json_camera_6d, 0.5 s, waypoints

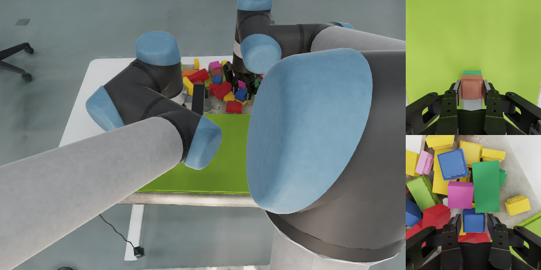R 121 -132 802, 3 57 82, 82 46 -34, 39. L -70 10 691, 3 57 82, -4 82 -56, 30. Camera 625, -3 -57 -82
{"right": {"position": [0.121, -0.132, 0.802], "rotation": [0.576, -0.681, 0.453, 0.817, 0.462, -0.344], "gripper": 0.039}, "left": {"position": [-0.070, 0.010, 0.691], "rotation": [0.999, 0.014, -0.051, -0.041, 0.824, -0.565], "gripper": 0.030}}

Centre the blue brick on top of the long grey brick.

{"right": {"position": [0.121, -0.133, 0.802], "rotation": [0.568, -0.685, 0.457, 0.823, 0.456, -0.340], "gripper": 0.039}, "left": {"position": [-0.070, 0.013, 0.696], "rotation": [0.999, 0.017, -0.050, -0.043, 0.822, -0.569], "gripper": 0.000}}
